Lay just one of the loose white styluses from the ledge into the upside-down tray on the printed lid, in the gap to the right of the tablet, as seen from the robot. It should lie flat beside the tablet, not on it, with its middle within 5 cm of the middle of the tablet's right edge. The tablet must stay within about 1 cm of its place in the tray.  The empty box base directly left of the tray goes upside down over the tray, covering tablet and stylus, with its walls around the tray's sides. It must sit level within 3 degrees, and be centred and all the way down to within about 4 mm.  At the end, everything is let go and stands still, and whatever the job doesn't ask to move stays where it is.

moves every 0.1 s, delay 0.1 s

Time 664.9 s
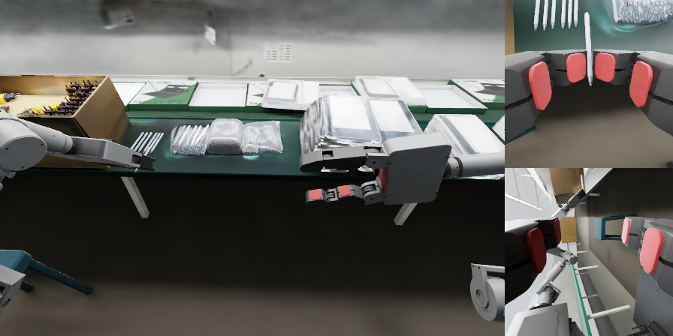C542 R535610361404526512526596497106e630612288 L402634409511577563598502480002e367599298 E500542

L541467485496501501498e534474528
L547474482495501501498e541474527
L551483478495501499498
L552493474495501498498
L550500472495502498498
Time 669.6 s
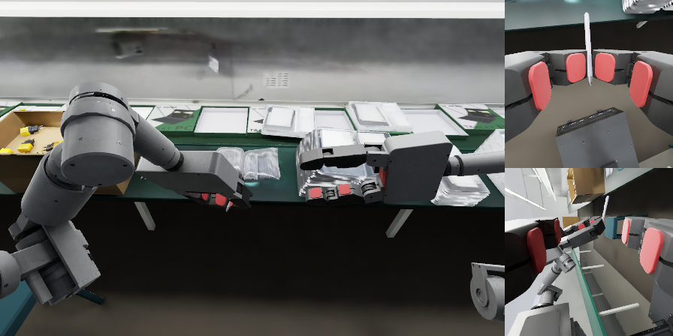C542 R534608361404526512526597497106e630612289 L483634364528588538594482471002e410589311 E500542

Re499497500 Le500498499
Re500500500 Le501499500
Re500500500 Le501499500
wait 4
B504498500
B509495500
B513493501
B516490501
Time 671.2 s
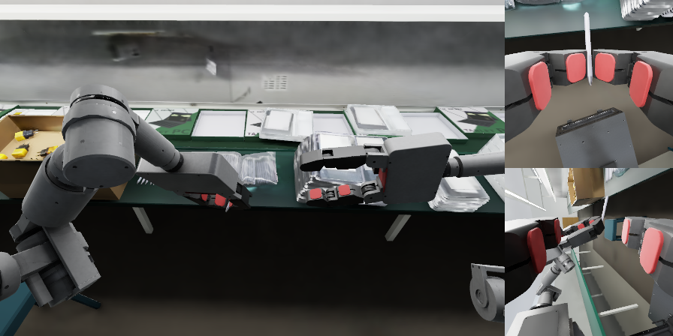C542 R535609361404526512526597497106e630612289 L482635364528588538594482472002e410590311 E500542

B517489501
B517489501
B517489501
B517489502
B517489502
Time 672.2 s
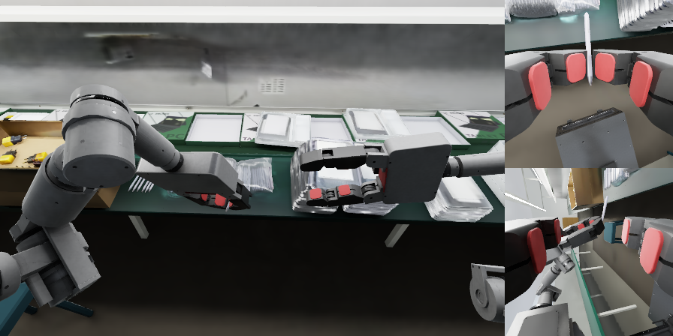C542 R535609361404526512526597497106e630612289 L482635364528588538594482472002e410590311 E500542

B517489502
B517489502
B517489501
B517489501
B517489501
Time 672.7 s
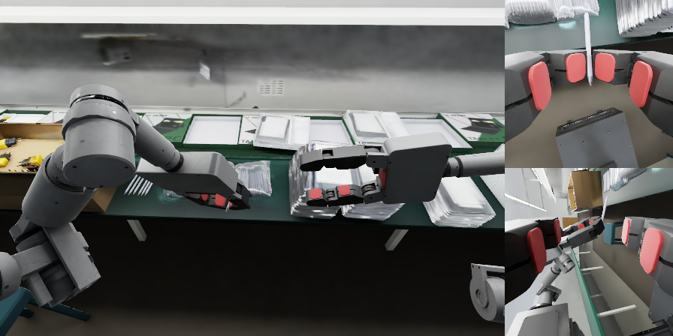C542 R535609361404526512526597497106e630612289 L482635364528588538594482472002e410590311 E500542

B517489501
B517489502
B517489502
B517488502
B517488502
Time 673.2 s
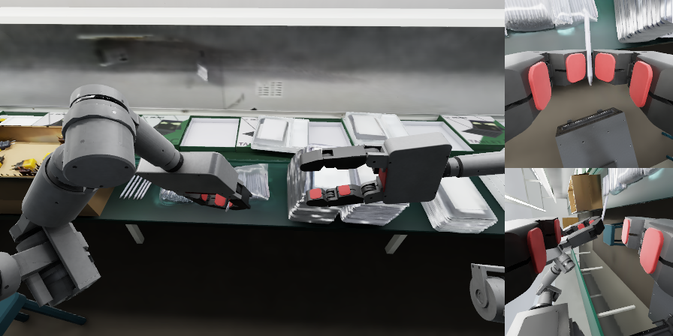C542 R535609361404526512526597497106e630612289 L482635364528588538594482472002e410590311 E500542

B517489502
B517489501
B517489501
B517489502
B517489502
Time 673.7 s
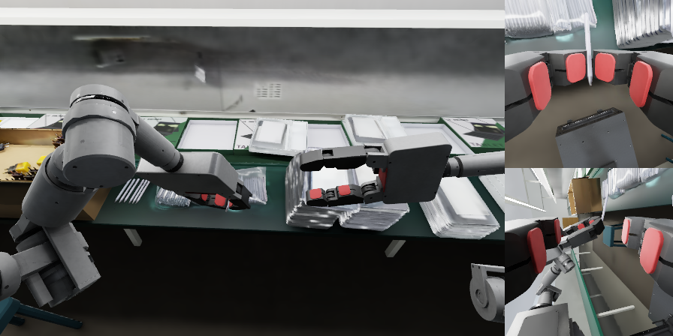C542 R535609361404526512526597497106e630612289 L482635364528588538594482472002e410590311 E500542

B517489502
B517489501
B517489501
B517489502
B517489502
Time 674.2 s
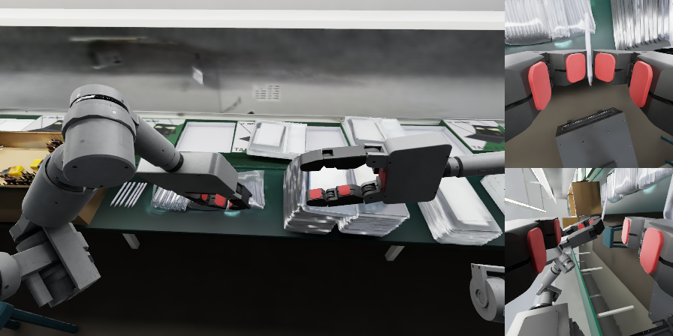C542 R535609361404526512526597497106e630612289 L482635364528588538594482472002e410590311 E500542

B517489502
B517489502
B517489501
B517489501
B517488502
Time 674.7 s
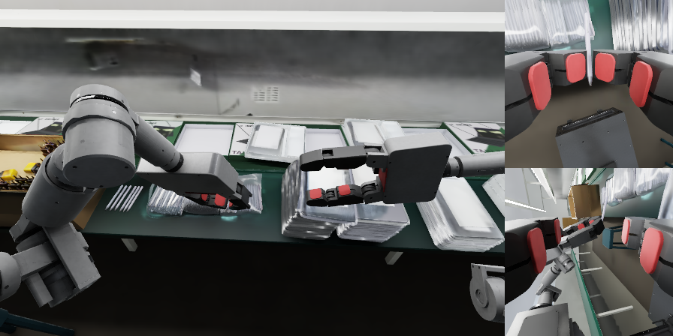C542 R535609361404526512526597497106e630612289 L482635364528588538594482472002e410590311 E500542

B517488502
B518488502
B518489501
B518489501
B517489502
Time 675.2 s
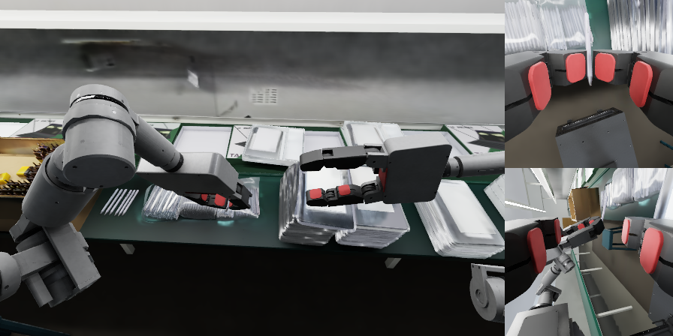C542 R535609361404526512526597497106e630612289 L482635364528588538594482472002e410590311 E500542

B517489502
B517489502
B517489501
B517489502
B517489502
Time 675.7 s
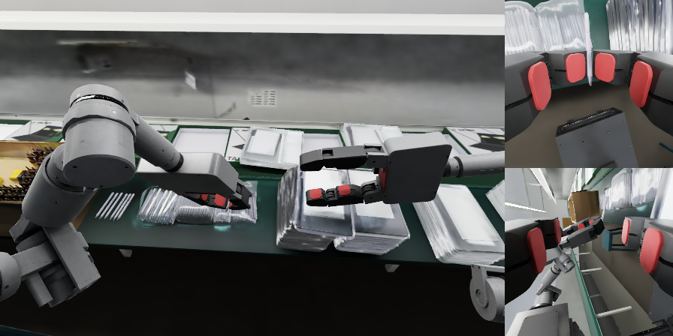C542 R535609361404526512526597497106e630612289 L482635364528588538594482472002e410590311 E500542

B517489501
B517489501
B517489501
B517489502
B517489502
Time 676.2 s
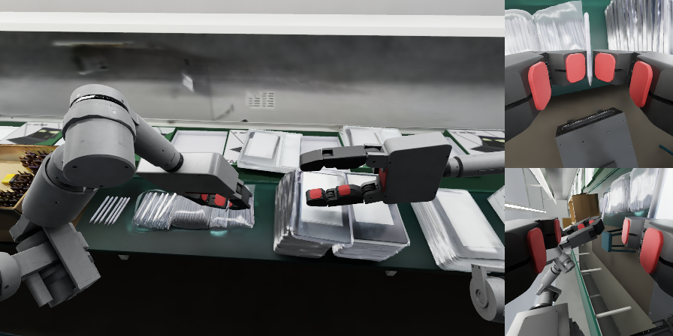C542 R535609361404526512526597497106e630612289 L482635364528588538594482472002e410590311 E500542

B517489502
B517489502
B517489502
B517488501
B517488501
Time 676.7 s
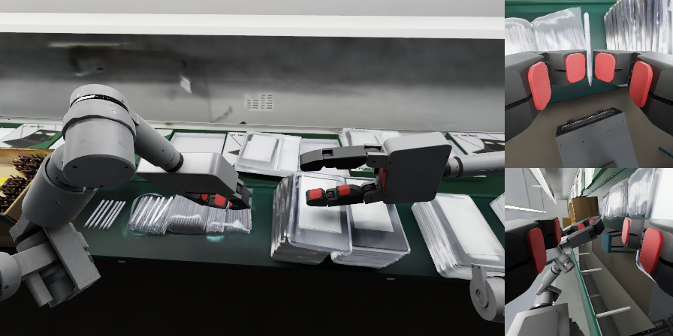C542 R535609361404526512526597497106e630612289 L482635364528588538594482472002e410590311 E500542

B517488502
B517489502
B517489502
B517489502
B517489501
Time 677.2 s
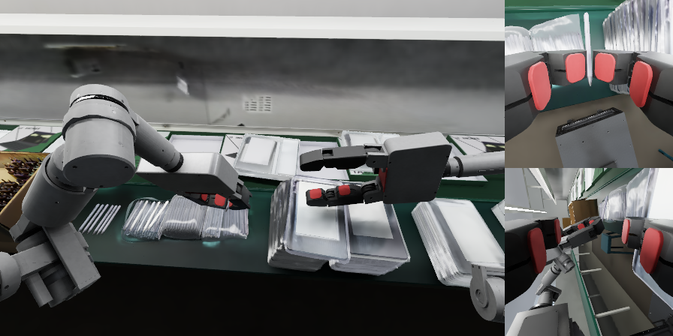C542 R535609361404526512526597497106e630612289 L482635364528588538594482472002e410590311 E500542

B517489501
B517489501
B517489502
B517489502
B517489502
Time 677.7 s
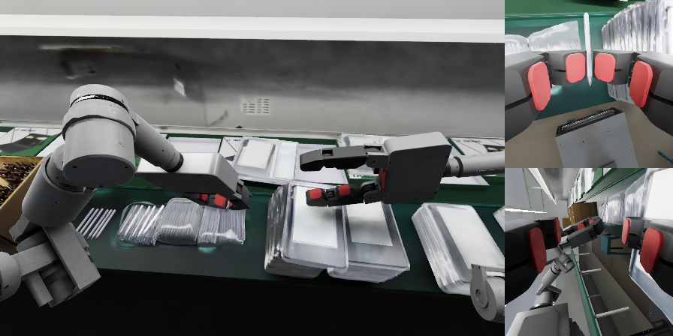C542 R535609361404526512526597497106e630612289 L482635364528588538594482472002e410590311 E500542

B517489502
B517489501
B517489501
B517489502
B517489502
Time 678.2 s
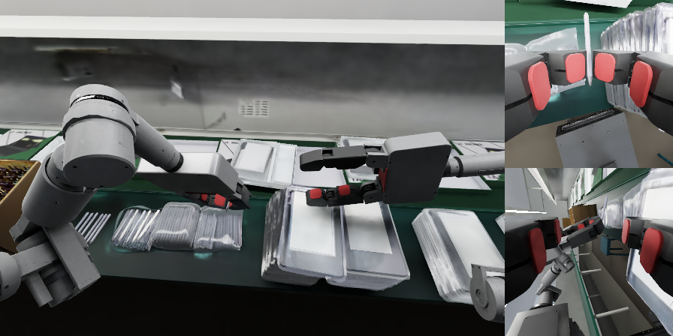C542 R535609361404526512526597497106e630612289 L482635364528588538594482472002e410590311 E500542

B517489502
B517489501
B517488501
B517488502
B517488502
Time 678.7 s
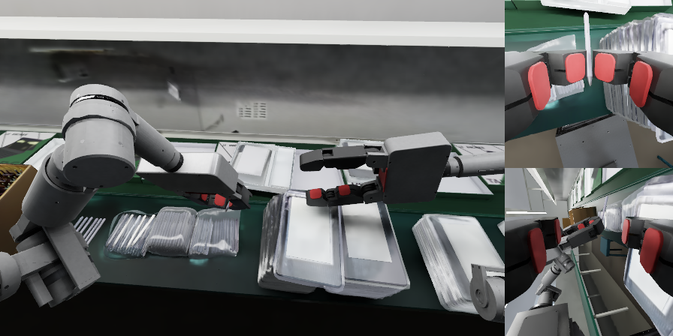C542 R535609361404526512526597497106e630612289 L482635364528588538594482472002e410590311 E500542

B517489502
B517489502
B517489501
B517489501
B517489502
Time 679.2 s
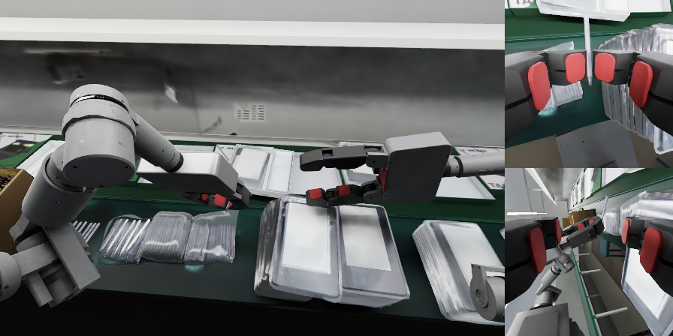C542 R535609361404526512526597497106e630612289 L482635364528588538594482472002e410590311 E500542

B517489502
B517489502
B517489501
B517489501
B517489501
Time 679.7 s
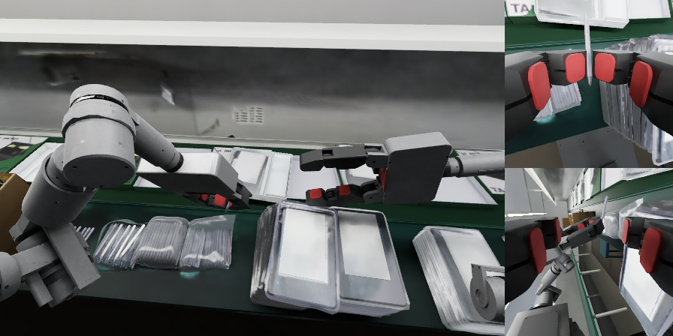C542 R535609361404526512526597497106e630612289 L482635364528588538594482472002e410590311 E500542

B517489502
B517489502
B517489502
B517489502
B517489502
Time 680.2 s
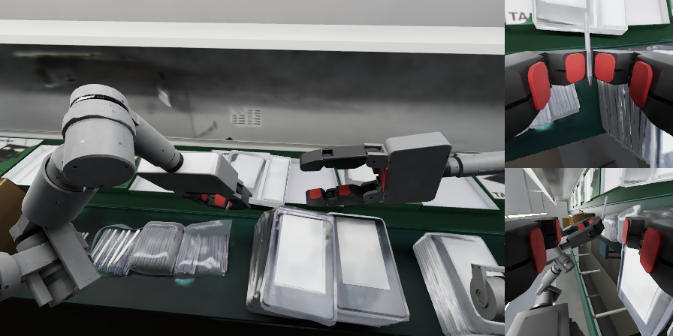C542 R535609361404526512526597497106e630612289 L482635364528588538594482472002e410590311 E500542

B517489501
B517489501
B517488502
B517488502
B517488502
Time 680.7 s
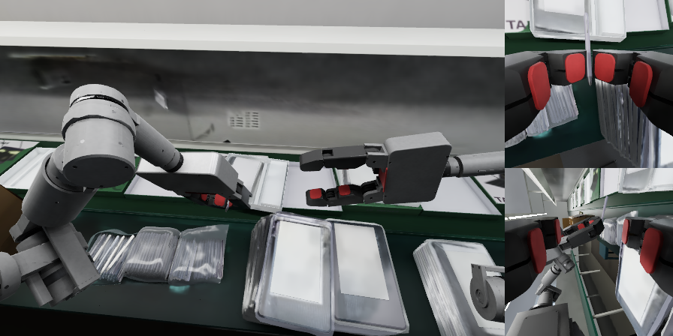C542 R535609361404526512526597497106e630612289 L482635364528588538594482472002e410590311 E500542

B517489502
B517489501
B517489501
B517489502
B517489502
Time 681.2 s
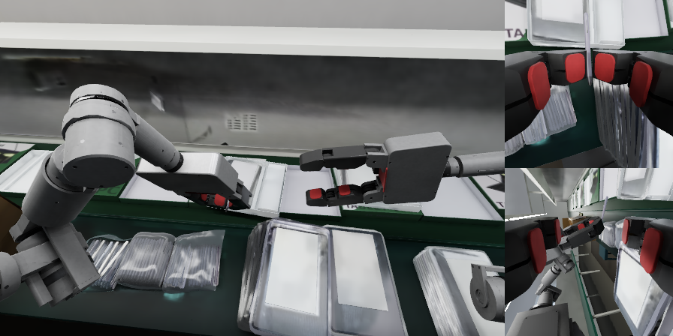C542 R535609361404526512526597497106e630612289 L482635364528588538594482472002e410590311 E500542

B517489502
B517489502
B517489501
B517489501
B517489501
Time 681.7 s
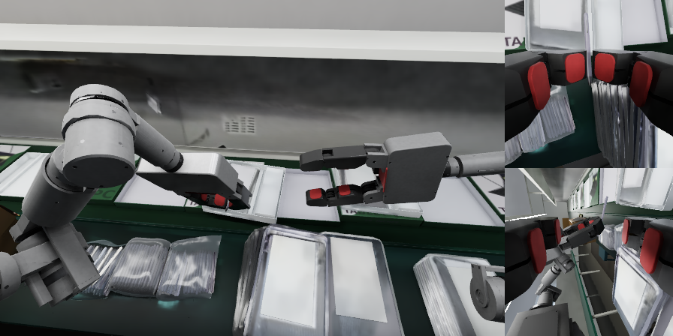C542 R535609361404526512526597497106e630612289 L482635364528588538594482472002e410590311 E500542

B517489502
B517489502
B517489502
B517488502
B517488501
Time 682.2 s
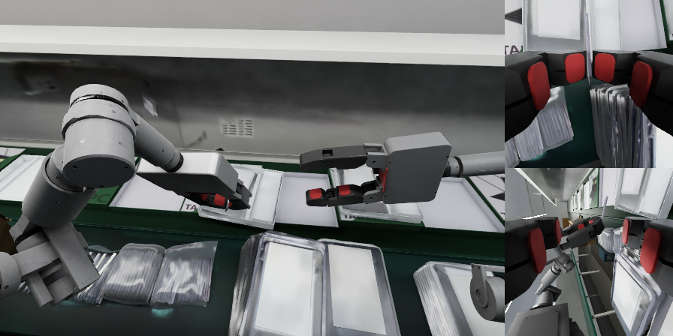C542 R535609361404526512526597497106e630612289 L482635364528588538594482472002e410590311 E500542

B518488501
B518489501
B517489502
B517489502
B517489502
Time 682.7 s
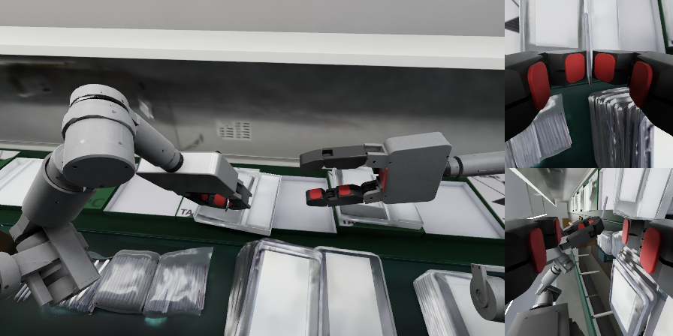C542 R535609361404526512526597497106e630612289 L482635364528588538594482472002e410590311 E500542

B517489502
B517489501
B517489501
B517489502
B517489502
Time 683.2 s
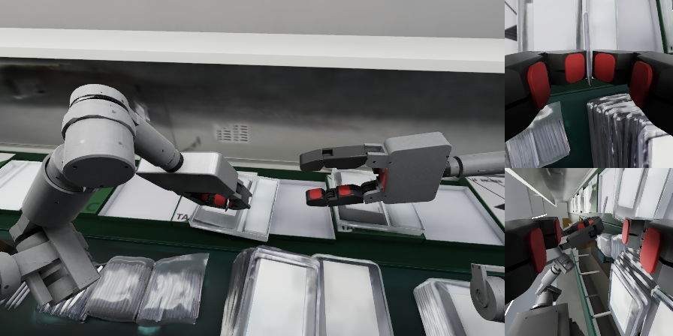C542 R535609361404526512526597497106e630612289 L482635364528588538594482472002e410590311 E500542

B517489502
B517489502
B517489501
B517489501
B517488501
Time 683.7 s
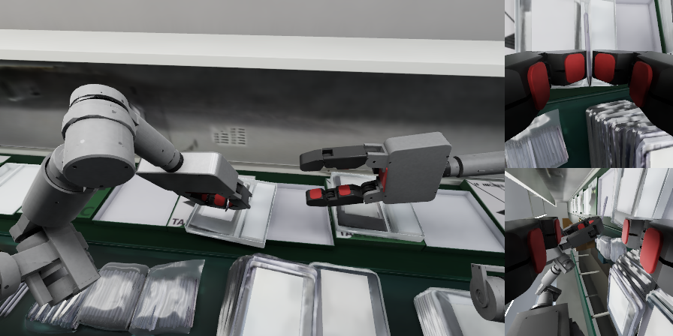C542 R535609361404526512526597497106e630612289 L482635364528588538594482472002e410590311 E500542

B517488502
B517488502
B517489502
B517489502
B517489502
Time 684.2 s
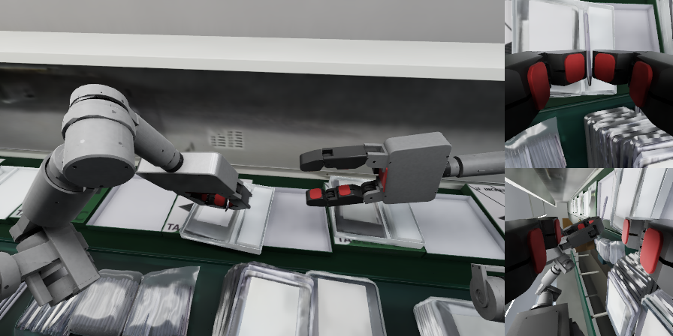C542 R535609361404526512526597497106e630612288 L482635364528588538594482472002e410590311 E500542

B517489501
B513491501
B508494501
B504496501
hold
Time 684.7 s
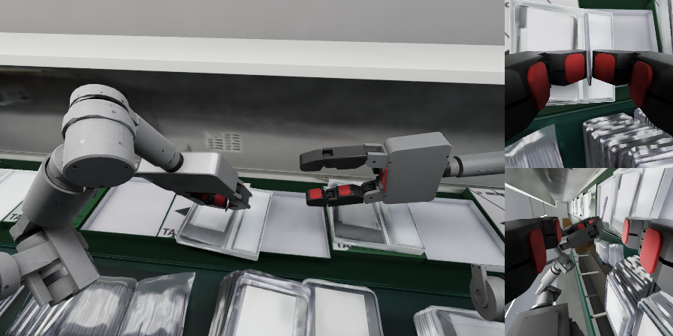C542 R535609361404526512526597497106e630612288 L482635364528588538594482472002e410590311 E500542

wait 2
L502506502498500501499
L504513504497500503499
L507524506495500505499
L509532507493501506499e508484505
L508530506494501505499e505485505
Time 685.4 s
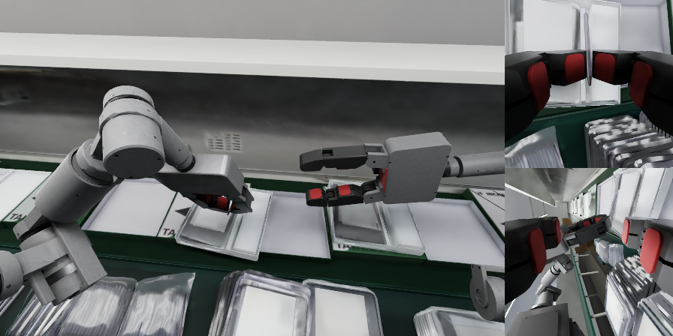C542 R535609361404526512526597497106e630612289 L483644366523592533595486473002e412588311 E500542

L506525505496501504499
L503520503498500502499
L502516501
L501514500
L500512500
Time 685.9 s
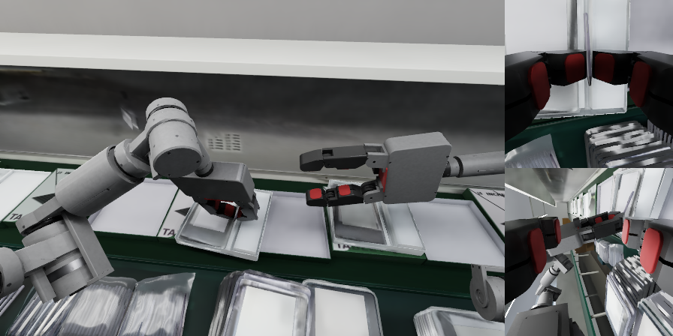C542 R535609361404526512526597497106e630612289 L487654368519594528595489472002e414586311 E500542

L499507500
hold
Le498496502
Le499495502
hold
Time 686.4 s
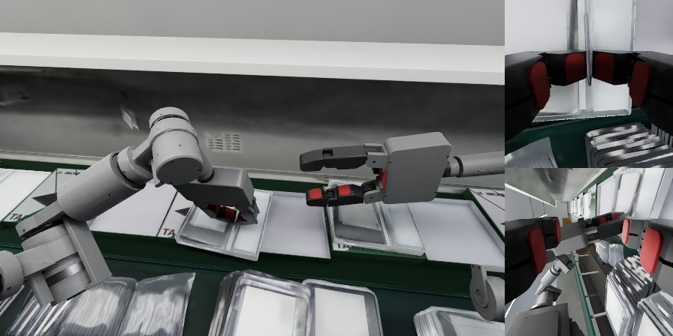C542 R535609361404526512526597497106e630612289 L486658367519594527595489472002e413588311 E500542

hold
hold
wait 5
L500499500500500500540
L500499500500500500540
L500495499500500500540
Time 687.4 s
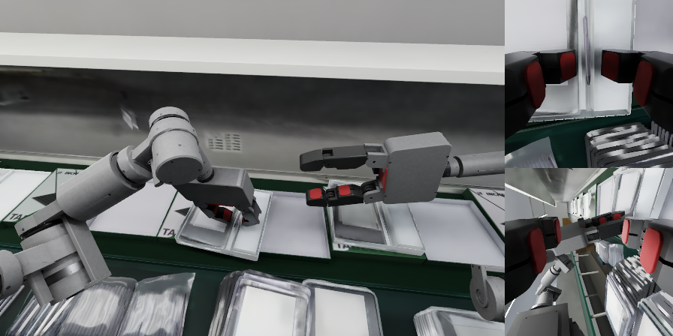C542 R535609361404526512526597497106e630612289 L486658368519594527595489472034e413587311 E500542

L499490498500500500540
L499482498500500500540
L499476498500500500527
L491481499500503501515
L483490500500507501500
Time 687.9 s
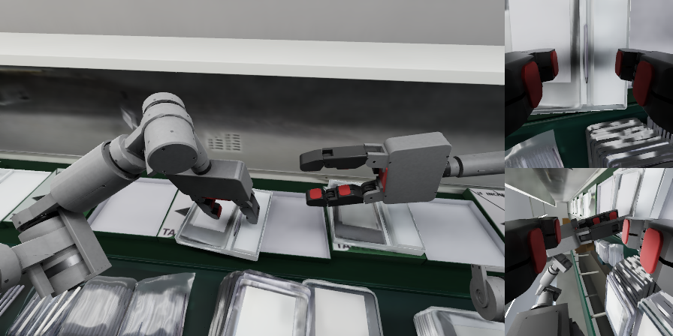C542 R535609361404526512526597497106e630612289 L485650367519594528595489471105e412584313 E500542

L469489500500512502500
L457487499500515503500
L449485499500518504500
L443484498499521504500
L441489498499523504500
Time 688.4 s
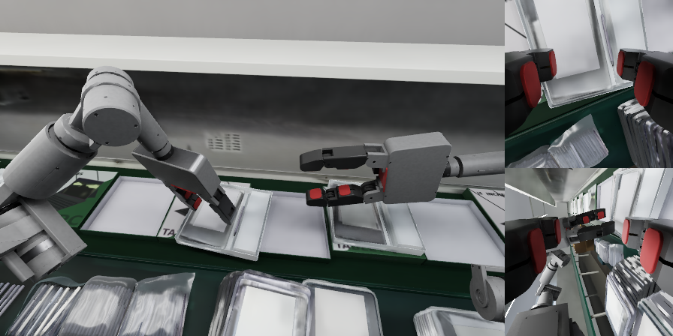C542 R535609361404526512526597497106e630612289 L465644366521595522584494447106e397581314 E500542

L441493497500525504500
L441497497500526505500e465497494
L440501496499526505500e470497493
L442505496499526504500
L443506497500527505500
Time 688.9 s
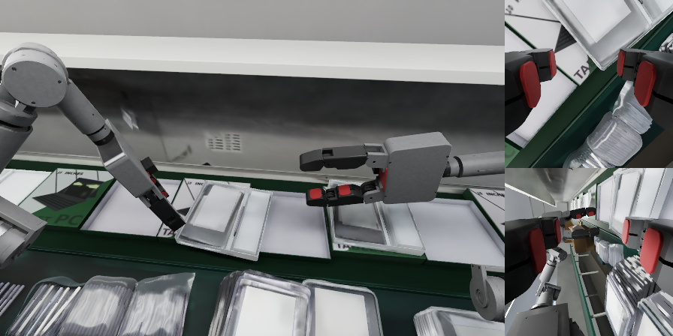C542 R535609361404526512526597497106e630612289 L434642365521597511550499413106e377577312 E500542

L445507497500527505500
L444507496500527504500
L444510497500526504500e482497493
L444513497500525505500e487498494
L452520499500518504500
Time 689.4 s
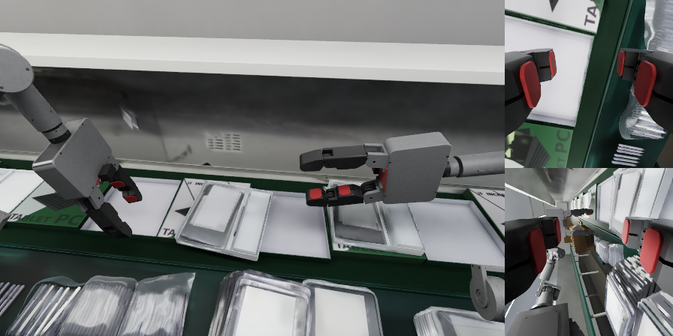C542 R535609361404526512526597497106e630612289 L404646363515599502502502400106e363573308 E500542

L461525501499512502500
L474520501500507501500
L484514501500504501500
L493507501
L499501501
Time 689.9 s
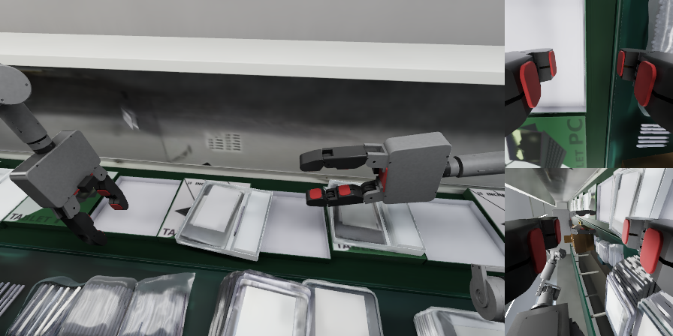C542 R535609361404526512526597497106e630612289 L388656363512599498485500401106e358575304 E500542

hold
hold
L500506500
L500512501
L500521501
L500527501501500499500
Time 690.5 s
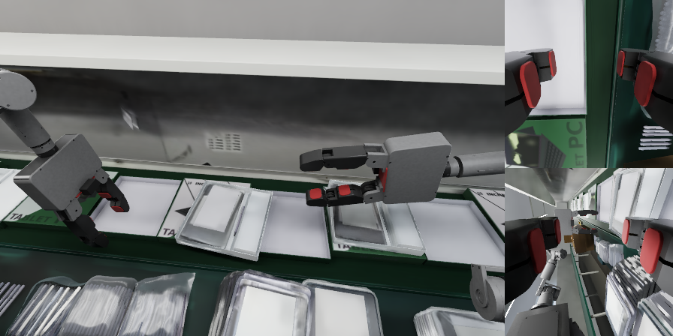C542 R535609361404526512526597497106e630612289 L388660364512599498485500401106e358577304 E500542

L499525500500500499486
L500521500500500500486
L500516500500500500496
L500511501
L500507500500501500481
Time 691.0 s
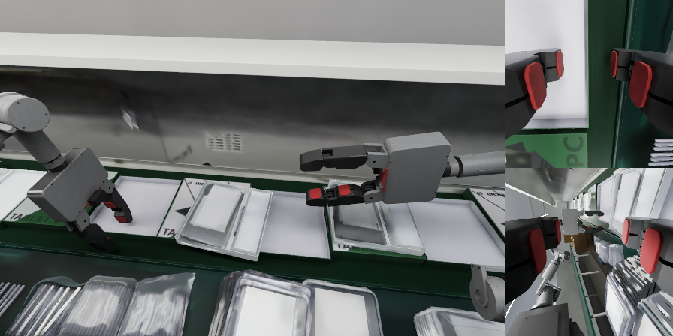C542 R535609361404526512526597497106e630612289 L388671364513599499485501401086e357582302 E500542

L500505500500501500474
L500504500500500500491
L500505500500500500475
L501505500500500500477
L500504500500500500485
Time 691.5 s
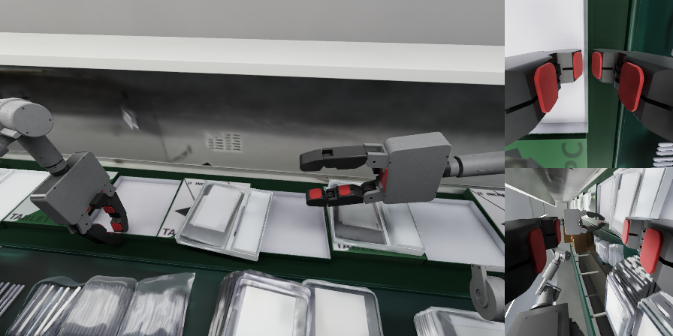C542 R535609361404526512526597497106e630612289 L388674364513599499485501401018e357584301 E500542

L498507496499500500496e501507497
L501505498
L500503499
L500502500
hold
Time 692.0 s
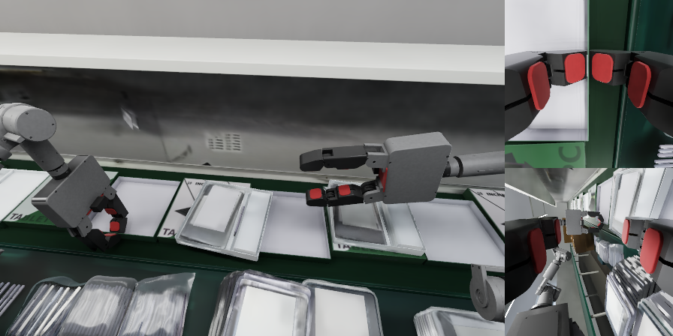C542 R535609361404526512526597497106e630612289 L387676363512599498484500401002e358585301 E500542

hold
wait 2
L500492500
L500484500
L500474499
L500466500
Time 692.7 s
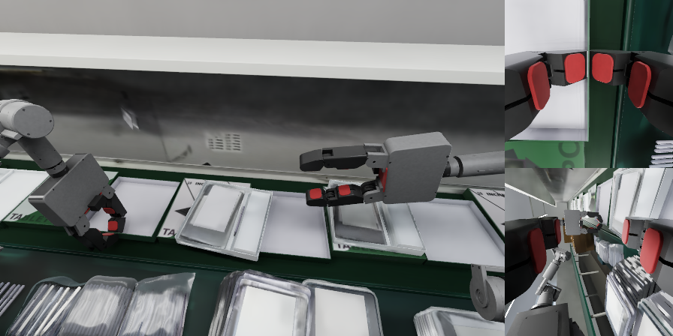C542 R535609361404526512526597497106e630612289 L387673362512599498484500401002e358583301 E500542

L500457500
L501449500
L508447497
L514448495501500499499
R493505500500501501500 L530461489501501497499
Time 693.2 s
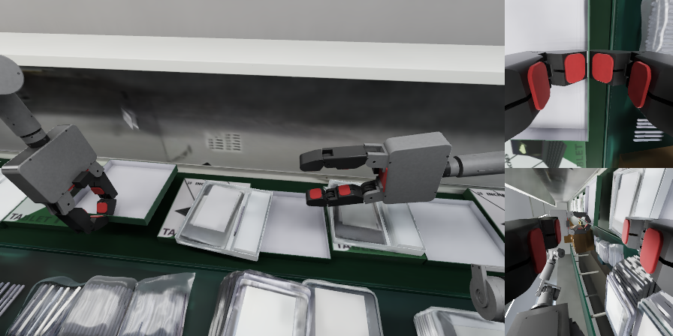C542 R535609361404526512526597497106e630613288 L389648362512599498484500401002e359572306 E500542

R487509499500502501500 L543473486500502496499e517502508
R482512499500503501500 L550485483500503496499e520510508
R479515498500504502500 L552492482500503495499
R478516498500504502500 L553495481500503495499
R477516498500503501500 L554495482501503495499
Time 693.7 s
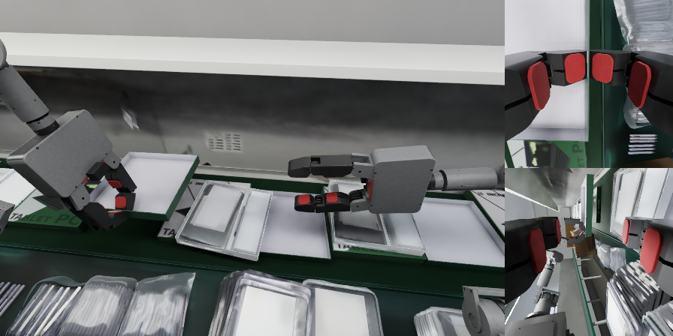C542 R527615360404523517523597496106e625620282 L413636355520598499480503402002e367572310 E500542

R478515499500503501500 L552495482501503495499
R478516498500504502500 L552496482500503496499
R481513498500503502500e481514483 L552496482500502496499
R484511498500502501500e483510488 L553495482500502495499e518504504
R491506499 L546496484500503496499e515502504
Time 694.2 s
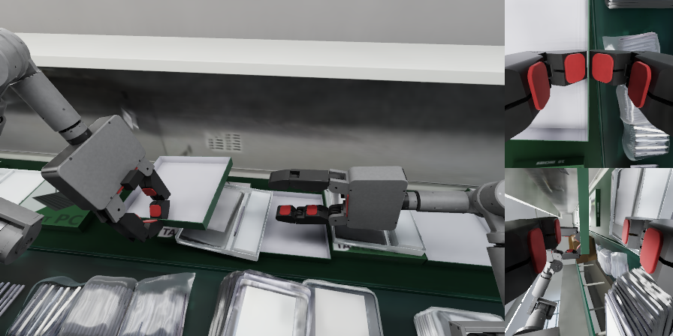C542 R515623359405521522520598495106e617628273 L441634345528596499476506403002e378578312 E500542

R498502500 L540496486500502497499
L529497490500501497499
L519498494
L509499497
hold
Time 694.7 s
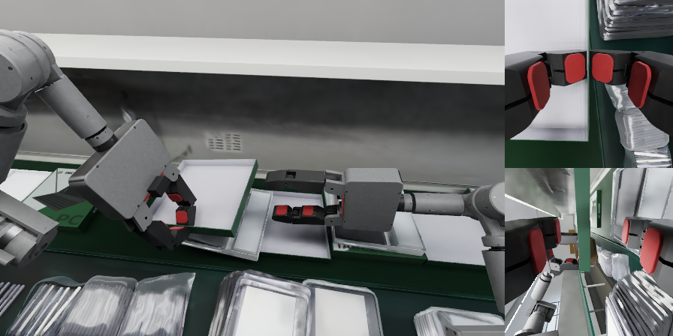C542 R514623359405520523520598495106e615629272 L457633340533594498474507404002e385579314 E500542

hold
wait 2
R492501501
R484503503
R473505505
R464505506
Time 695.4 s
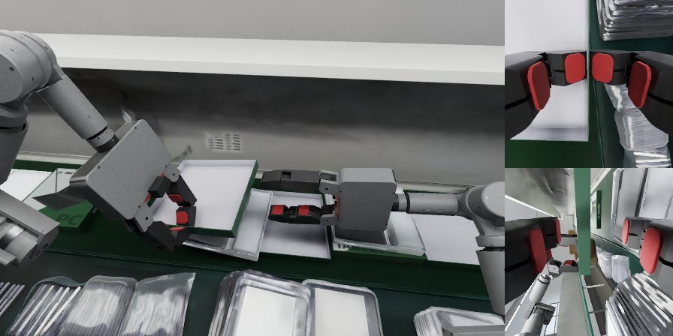C542 R509624360405521523520598495106e613629272 L457633340533595498474507404002e385579314 E500542

R464507507500500499495
R465507507501500499495
R470506506500500500496
R474505506
R479504506500500500495
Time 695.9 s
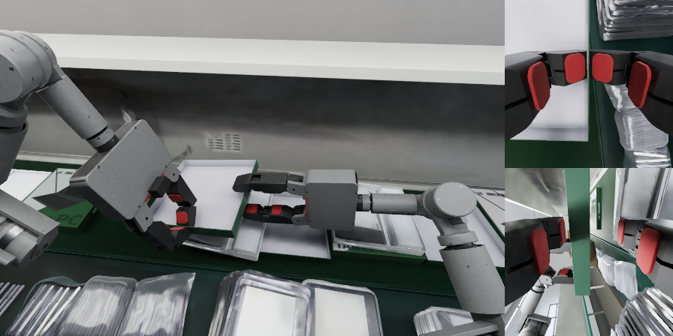C542 R492628363405521523521598495096e603629274 L457633340533595498474507404002e385579314 E500542

R483503504501500500493
R489502503500500500488
R495501501500500500479e508498501
R497500501500500500470e510499501
R497500501500500500477
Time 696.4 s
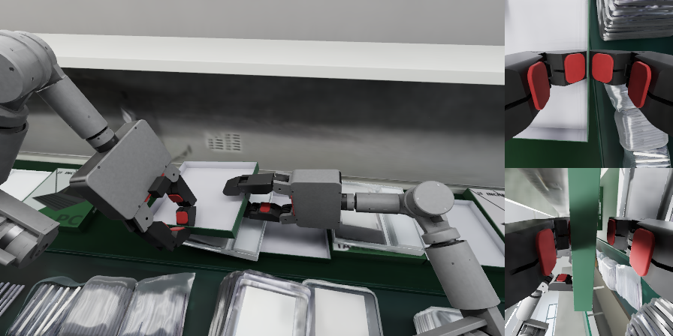C542 R485629365405521523521598496042e601628275 L458633340533594498474507404002e385579314 E500542

R497500501500500500487
R496501501500500500489
R495500501500500500496
R496500501500500500486e505499501
R496500501e507499501
